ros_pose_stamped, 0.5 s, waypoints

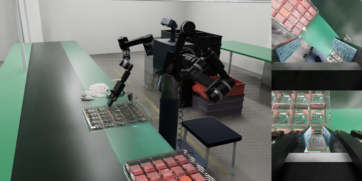R 458 -177 50, 54 1 -84, 0 -100 -1, 32. L 303 496 388, 30 0 -95, 63 -75 20, 84. Camera 914 1670 859, -33 -88 -34, -94 35 0
right_pose: {position: {x: 0.4577, y: -0.1767, z: 0.0501}, orientation: {x: -0.959, y: 0.002, z: -0.283, w: 0.004}}
right_gripper: {position: 0.0316}
left_pose: {position: {x: 0.3025, y: 0.4962, z: 0.3879}, orientation: {x: 0.924, y: 0.351, z: 0.141, w: 0.055}}
left_gripper: {position: 0.0844}

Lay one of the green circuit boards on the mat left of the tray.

right_pose: {position: {x: 0.4602, y: -0.1778, z: 0.0478}, orientation: {x: -0.959, y: -0.003, z: -0.283, w: 0.005}}
right_gripper: {position: 0.0346}
left_pose: {position: {x: 0.3025, y: 0.4962, z: 0.3878}, orientation: {x: 0.924, y: 0.351, z: 0.141, w: 0.055}}
